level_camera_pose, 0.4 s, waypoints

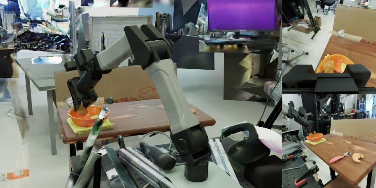R -231 430 1255, -47 66 59, 79 1 62, 30. Camera 501, 0 28 96, 100 0 0
R442607564453566559579501562030

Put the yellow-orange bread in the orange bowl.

R444617564457568560581500558000
